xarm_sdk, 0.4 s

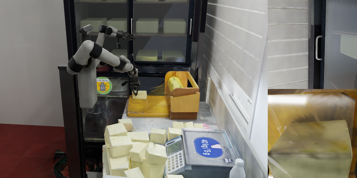R 295 298 71, 18 -16 -97, 1 99 -16, 85. L 245 435 494, 90 33 -29, -35 94 -1, 89. Camera 498 -1750 857, -10 93 -34, 99 11 0
right.set_servo_cartesian([295.1, 298.3, 71.5, -170.5, 10.1, -179.1])
right.set_gripper_position(800)
left.set_servo_cartesian([245.1, 434.7, 493.6, -178.8, 73.1, -158.4])
left.set_gripper_position(841)

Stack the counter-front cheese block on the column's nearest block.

right.set_servo_cartesian([294.7, 297.2, 70.6, -170.5, 10.1, -179.1])
right.set_gripper_position(850)
left.set_servo_cartesian([244.4, 436.7, 493.5, -178.6, 73.2, -158.3])
left.set_gripper_position(840)
